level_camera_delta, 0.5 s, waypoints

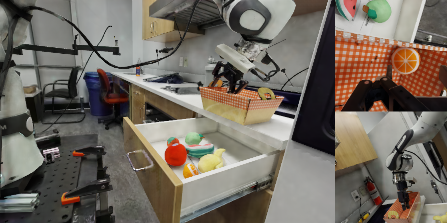R 219 95 679, -29 85 44, -58 -53 62, 70. Camera 388, 1 27 96, 100 -5 0

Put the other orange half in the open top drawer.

R505512502498501499499
